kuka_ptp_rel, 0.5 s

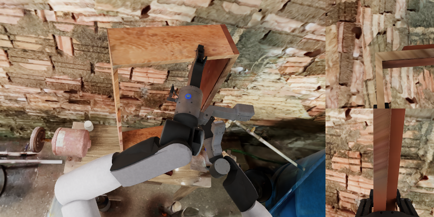R joints 25 29 -34 -104 37 18 -29, 614 -115 338, 99 17 0, 17 -99 1, 39. L joints -98 20 56 -92 37 43 -58, 586 -7 717, 96 -28 -1, 0 4 -100, 14. Camera 158 180 1179, 47 -14 -87, -6 -99 13

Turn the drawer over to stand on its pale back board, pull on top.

R: PTP_REL {A1 0.29, A2 0.22, A3 0.14, A4 -0.41, A5 0.09, A6 0.81, A7 -0.07}
R: GRIP(0.0)
L: PTP_REL {A1 0.21, A2 0.19, A3 -0.39, A4 -0.09, A5 -0.17, A6 0.09, A7 0.24}
L: GRIP(0.0)
